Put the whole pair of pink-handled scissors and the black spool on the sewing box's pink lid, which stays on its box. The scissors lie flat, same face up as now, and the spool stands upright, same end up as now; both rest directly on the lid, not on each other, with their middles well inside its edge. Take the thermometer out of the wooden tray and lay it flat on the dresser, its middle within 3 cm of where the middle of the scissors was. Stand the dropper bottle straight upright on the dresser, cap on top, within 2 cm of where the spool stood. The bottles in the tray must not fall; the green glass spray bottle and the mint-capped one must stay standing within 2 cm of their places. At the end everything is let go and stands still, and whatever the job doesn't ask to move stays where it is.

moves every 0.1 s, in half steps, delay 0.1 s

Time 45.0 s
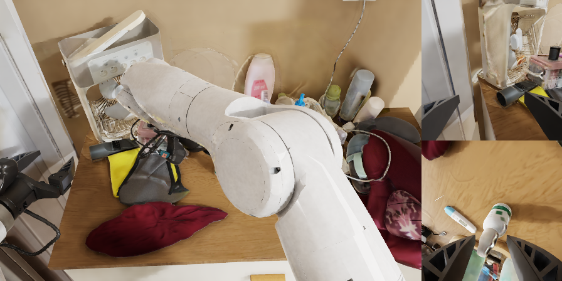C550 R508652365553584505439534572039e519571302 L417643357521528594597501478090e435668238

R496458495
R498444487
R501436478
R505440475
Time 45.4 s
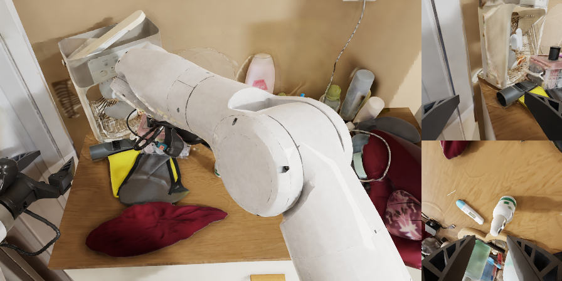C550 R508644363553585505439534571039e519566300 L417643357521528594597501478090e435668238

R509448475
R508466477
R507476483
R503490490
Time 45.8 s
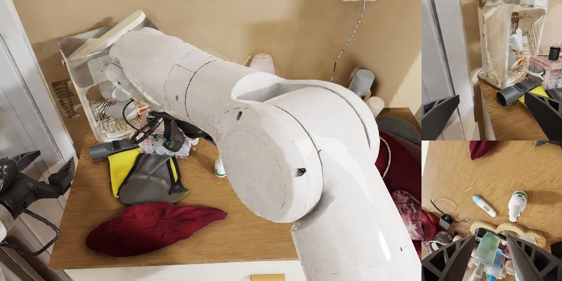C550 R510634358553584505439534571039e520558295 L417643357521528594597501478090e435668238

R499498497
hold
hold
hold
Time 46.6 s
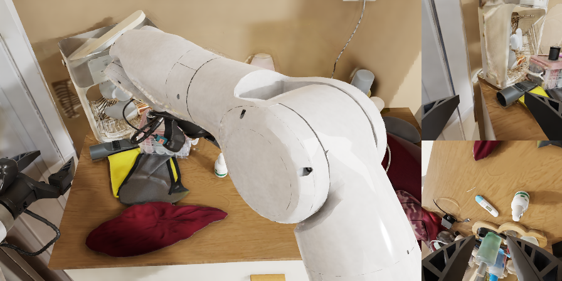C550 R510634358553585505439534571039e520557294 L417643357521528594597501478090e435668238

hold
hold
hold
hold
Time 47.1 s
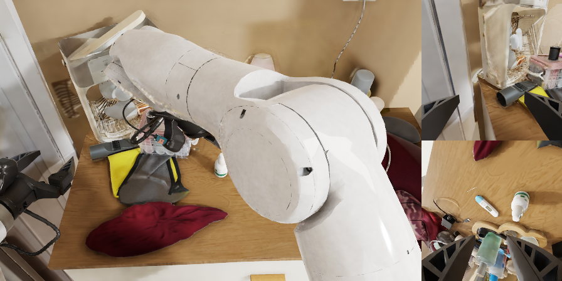C550 R510634358553585505439534571039e520557294 L417643357521528594597501478090e435668238

done
